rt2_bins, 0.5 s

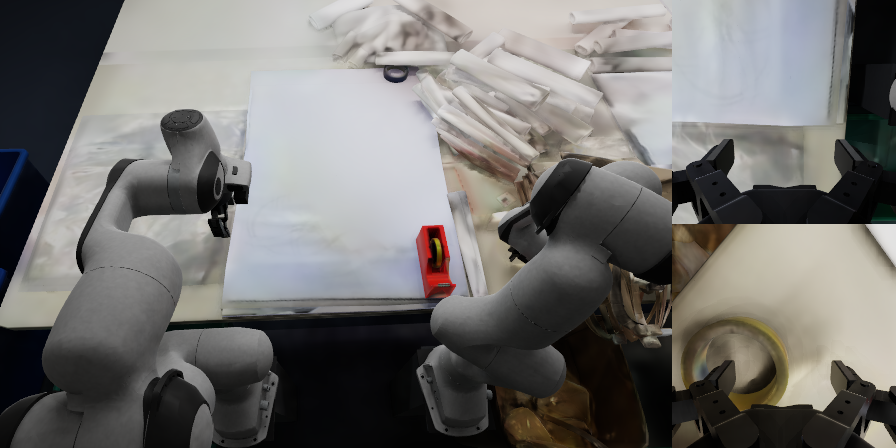R 279 -560 26, 0 -1 -100, 71 71 -1, 82. L 334 278 301, 0 2 -100, -100 2 0, 85. Camera -148 31 1096, 49 -2 -87, -5 -100 -1

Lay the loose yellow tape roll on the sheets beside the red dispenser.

0 128 128 128 128 127 128 22 128 128 128 128 128 128 0
